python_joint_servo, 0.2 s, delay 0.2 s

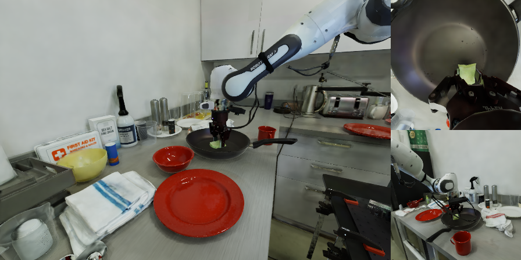R joints -20 29 16 -101 -10 129 -57, 652 -55 46, -1 2 -100, -85 52 2, 45. Camera 419 585 356, 46 -82 -34, -87 -48 -1
arm.servo_j([-0.344, 0.514, 0.285, -1.771, -0.168, 2.250, -0.995])
arm.gripper.move(0.045)

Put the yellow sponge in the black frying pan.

arm.servo_j([-0.341, 0.553, 0.270, -1.753, -0.203, 2.284, -1.016])
arm.gripper.move(0.004)
